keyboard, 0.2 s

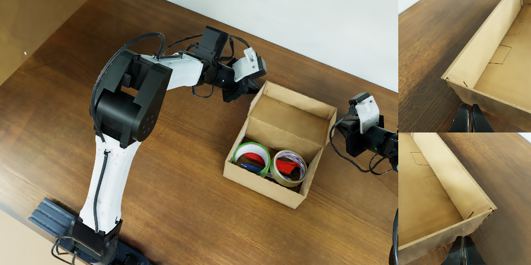R 350 744 419, -45 57 69, 85 2 53, 3. L 148 743 525, 83 56 5, 7 -2 -100, 5. Camera 811, 0 88 47, 100 0 0

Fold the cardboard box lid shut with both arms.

R> x1 L> r1 x1
